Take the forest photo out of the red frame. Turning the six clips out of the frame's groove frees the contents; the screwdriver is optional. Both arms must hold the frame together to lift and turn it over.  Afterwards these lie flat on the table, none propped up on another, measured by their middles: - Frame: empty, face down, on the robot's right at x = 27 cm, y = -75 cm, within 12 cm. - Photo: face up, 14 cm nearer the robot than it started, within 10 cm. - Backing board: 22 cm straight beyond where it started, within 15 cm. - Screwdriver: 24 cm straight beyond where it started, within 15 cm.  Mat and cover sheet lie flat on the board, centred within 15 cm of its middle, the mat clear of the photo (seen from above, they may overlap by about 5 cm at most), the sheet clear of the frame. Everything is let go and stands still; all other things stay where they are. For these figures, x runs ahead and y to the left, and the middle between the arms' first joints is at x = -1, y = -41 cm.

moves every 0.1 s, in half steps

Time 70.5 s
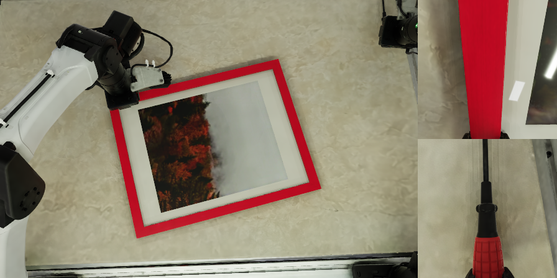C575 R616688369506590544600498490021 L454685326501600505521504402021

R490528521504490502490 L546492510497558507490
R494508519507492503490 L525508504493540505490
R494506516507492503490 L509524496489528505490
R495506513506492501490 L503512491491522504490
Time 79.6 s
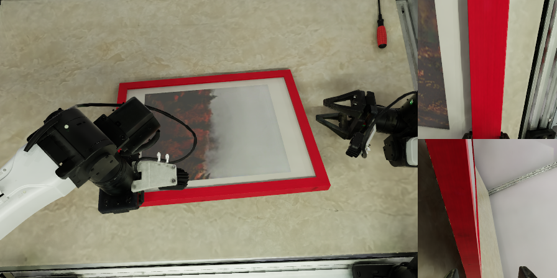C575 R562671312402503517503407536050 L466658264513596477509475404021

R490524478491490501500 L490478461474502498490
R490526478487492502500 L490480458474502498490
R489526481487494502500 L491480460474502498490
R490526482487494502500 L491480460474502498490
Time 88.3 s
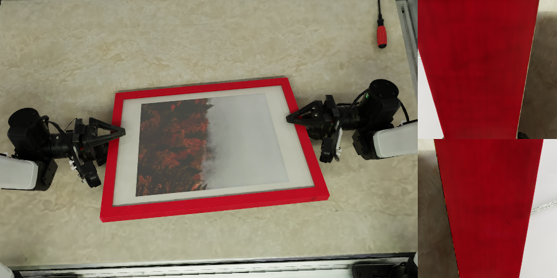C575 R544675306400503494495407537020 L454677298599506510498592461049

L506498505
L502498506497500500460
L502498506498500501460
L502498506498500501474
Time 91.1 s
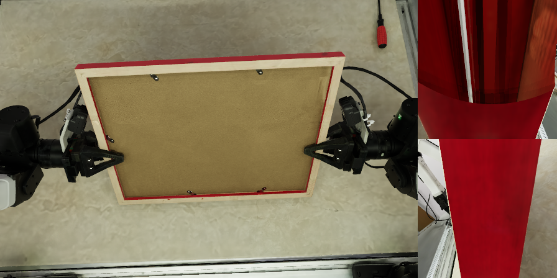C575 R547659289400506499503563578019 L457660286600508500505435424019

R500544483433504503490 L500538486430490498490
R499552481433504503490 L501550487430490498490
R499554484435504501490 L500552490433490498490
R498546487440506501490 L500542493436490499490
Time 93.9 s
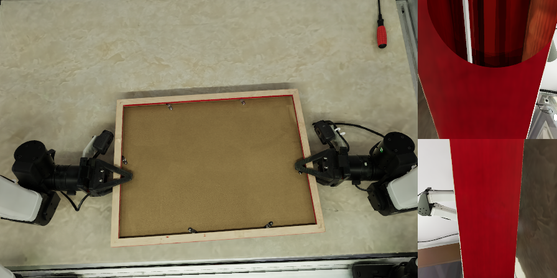C575 R547679282400507504506599490020 L457678277600507500507401513019

R499496488500492503490 L498502504
R499496488500492503490
R499496488500492503490
R498496487500492503490
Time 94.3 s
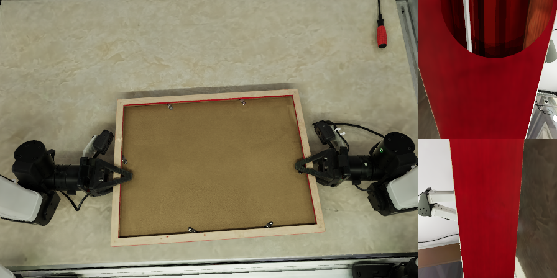C575 R547680282400507504506599489019 L457678277600507500507401513019

R498496487500492503490
R499496488500492503490
R499496488500492503490
R499496488500492503490
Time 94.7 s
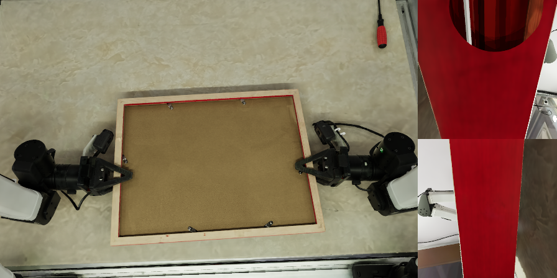C575 R548680282400507504506599489019 L457678278600507500507401514019

R499496488500492503490
R499496488501492502490
R498514490510510483514 L499520498508484519514
R497534492519530465510 L500538500518466536509
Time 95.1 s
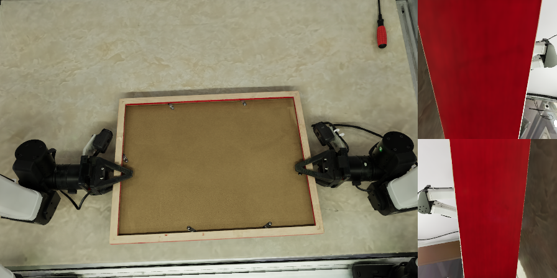C575 R547680279400507501507599489026 L457680280599512508511402515025

R498538501529536451516 L500542493523466550515
R506548530533546438506 L503532469527484552506
R516558555532552431505 L507530461522496553505
R525566560531554425500 L507532454519502552500
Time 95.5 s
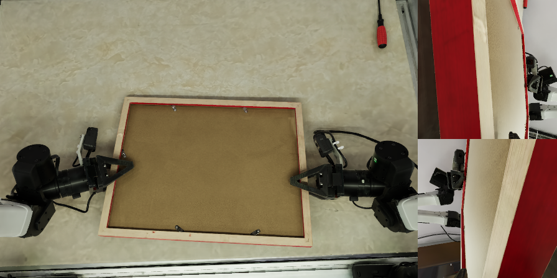C575 R544680274403523508523597501036 L455684284588536531536407508036

R534570552523546418500 L501530448510510556500
R545566547516538411500 L497526446501516560500
R553556551512532406500 L493518451495522562500
R558548552513526403500 L495510457493524563500
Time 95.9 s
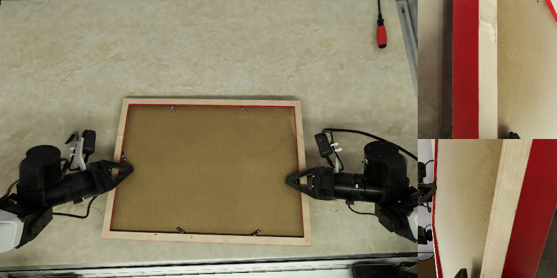C575 R545683275414548516549587505036 L452687284571561535563422508037

R564548543507522409506 L493510456489528554506
R568544535505516416506 L489518446484528550500
R572534533506514425500 L487518443480528541500
R572526533507512429500 L492506447480528534500
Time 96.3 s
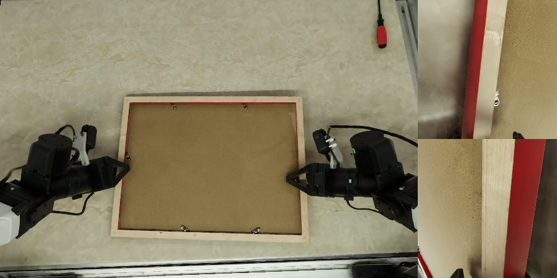C575 R549686276430570513571570503042 L448688284552580531582443508042

R566502525504508422500 L502490450474528540500
R561478518501504411500 L504482446467528550500
R556472503497502402500 L508478445461526559500
R564484480493502395500 L499488440453522565500
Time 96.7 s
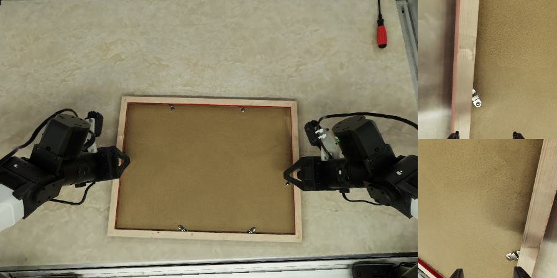C575 R545679277447584508585553508042 L449681288532591525594466505042

R585522450485508384500 L493510437446518572500
R597542440480512377500 L489518439442516574500
R600538465491514399500 L490520436452512553500
R599522495504516422500 L486516431461508532500
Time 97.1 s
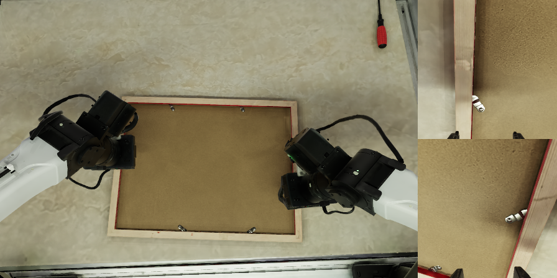C575 R545682266478597492597523510042 L450682290502599511600497503042

R595508517514516444500 L482510425469504515500
R584502529518514453500 L496504435473504504500
R572500533520512459500 L507504444477504499500
R568498535520510462500 L512504448479504495500
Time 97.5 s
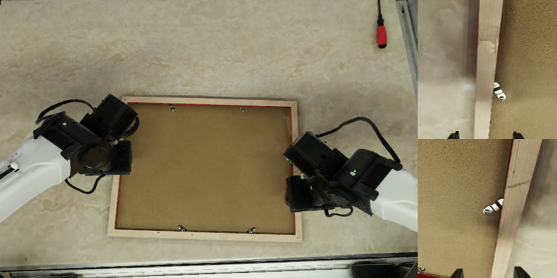C575 R549682265486599491599515506042 L446682286495600506600505503042

R561500535520510466500 L514504454481504494500
R555502533520506469500 L514502464484502491500
R545502530521504473500 L512502475490502492500
R536502526518500477500 L509502484493500493500
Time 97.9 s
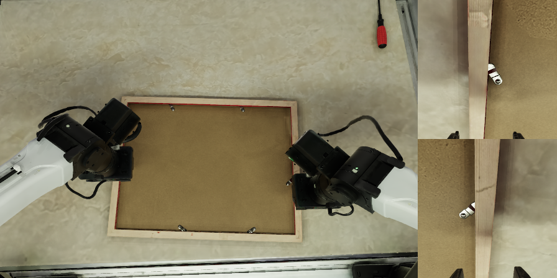C575 R553682266493600494600507503042 L448682282496600500600504502042

R526502526517500483500 L505502489
R519500523514498488500 L501502494
R513500518511498492500
R509500513508498494500
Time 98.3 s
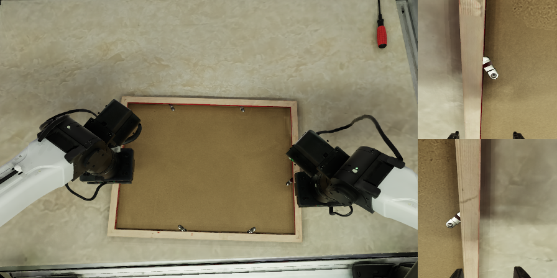C575 R556682268499600499600501503042 L448683281498600498600502502042

R504500509505498497500
R502500506 L498498504
L500498503
L501500504
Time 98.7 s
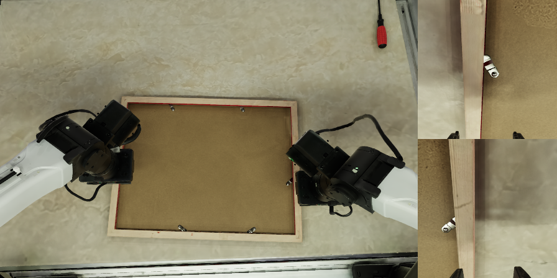C575 R556682269500600500600499503042 L448682280498600498600502502042

L501500504
L501500504
L501500504
L501500504
hold
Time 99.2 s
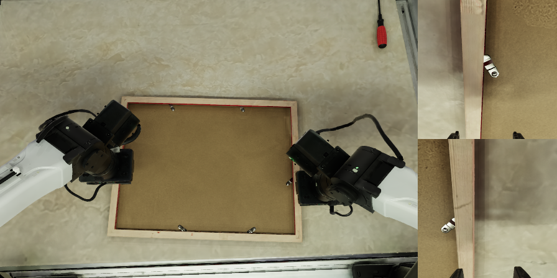C575 R557682269500600500600499504042 L448682280498600498600502502042

hold
hold
R481506501500506500500 L489506520500508500500
R466510504500510500500 L480510534500512500500
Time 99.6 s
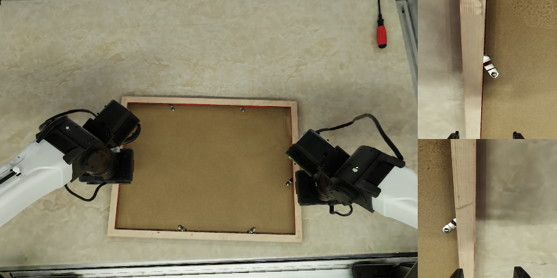C575 R556682270500600501600500503042 L448682281498600498600502501042

R465512502500512500500 L481512535500514500500
R474522498500510500490 L486522529500512500490
R487528495500508500490 L499530520500512500490
R492532496500506500493 L505534514502510499493
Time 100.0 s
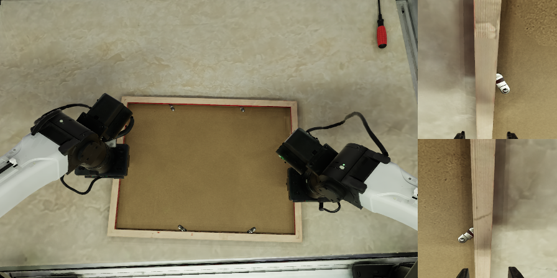C575 R552684271500600501600500501033 L446684284499600499600501498032

R497536492 L501536509500508500500
R502536489 L498538504498506501500
R502534489 L496538501497506502500
R502532489 L496538501497506502500
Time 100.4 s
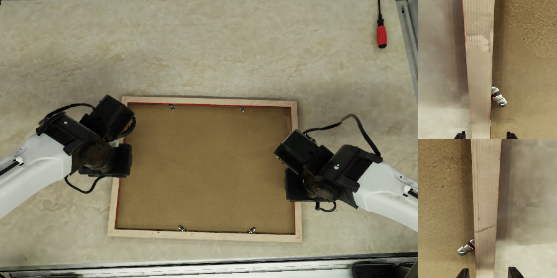C575 R552687271500600501600500500033 L446687285500600500600500497032

R502532489 L494536499495506503500
R502530489 L494534499495504503500
R502524489 L494528499495504503500
R502518489 L493524497497504502500
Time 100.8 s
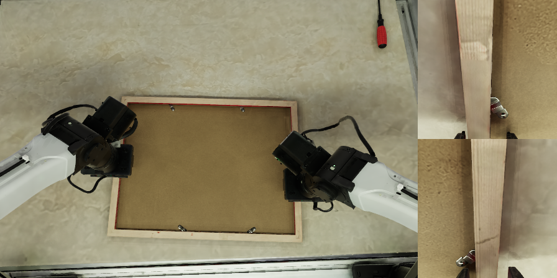C575 R552689272499600501600501500033 L447689285500600500600500497032

R504514488 L493520497497504502500
R505514487 L493518497495504503500
R505514487 L493516497495504503500
R504514488 L493514497495504503500
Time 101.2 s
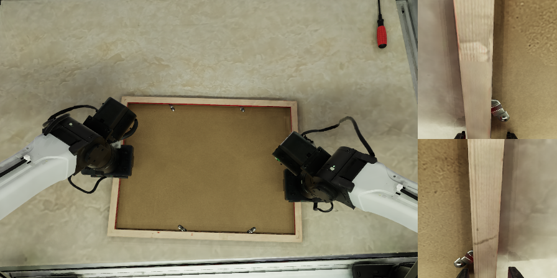C575 R552690271500600501600500500033 L446690285500600500600500497032

R502512489 L494512499
R502510489 L494510499
R503510491 L494510499
R501510492 L494510499
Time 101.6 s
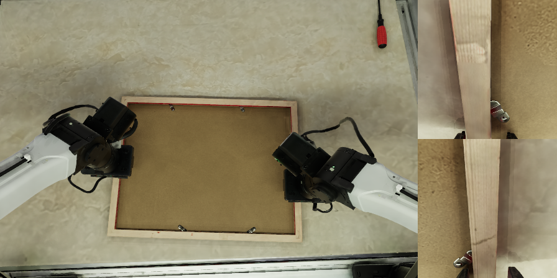C575 R552690271500600501600500498033 L446690285500600500600500495032

R501510492 L494510499
R501506492497500500485 L494506499498500504485
R503504491497500500485 L496502498498500504485
R515506487495500493490 L486512483491500509490
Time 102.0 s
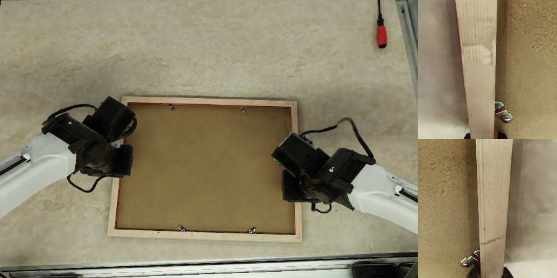C575 R551690271498600502600502499019 L446690285499600500600501495018

R527506483494502487500 L486520466484500509500
R525506494495500489500 L481528452478500510500
R523506508499502491500 L475536437470500513500
R520504522500500490500 L475536440470500513500
R518504533501500492500 L475536440471500515500
R516502547504500492500 L475534440471500515500
R516502555507500493500 L475536440473500514500
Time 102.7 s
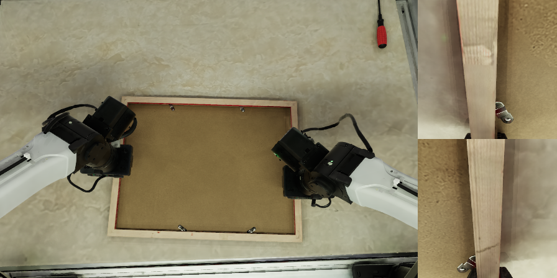C575 R552690273500600500600500497018 L446690285499600499600501495018

R514502559511500495500 L473534441473500514500
R510502564512498496500 L473534441473500514500
R498500567514498500500 L473536441473500514500
R485498574515496507500 L473534441473500514500
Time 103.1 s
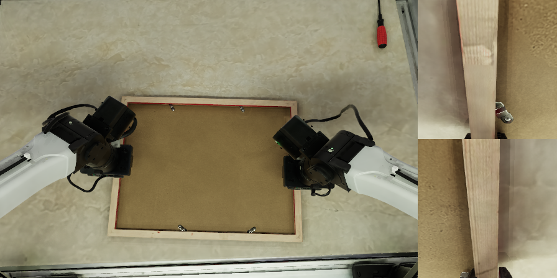C575 R552690278500600501600500496018 L446690285499600499600501495018

R488498570513496505500 L473534441473500514500
R490498566511496505500 L473534441473500514500
R492500552509496503500 L475536440473500514500
R493500542509496503500 L475534440473500514500
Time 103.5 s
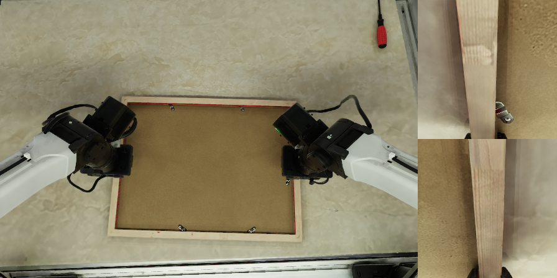C575 R552690283499600501600501497018 L446690285499600499600501495018

R502510513502496499500 L479520466485500510500
R512518489491496494500 L484506494497500509500
R512518489491496494500 L485506493497500509500
R524528468480496489500 L486506490496500508500
R534538447471494486500 L486506490496500508500
R532536448472494485500 L488506504497500507500
R532536451474494487500 L490504517500498507500
R532536451475494486500 L492504530503498505500
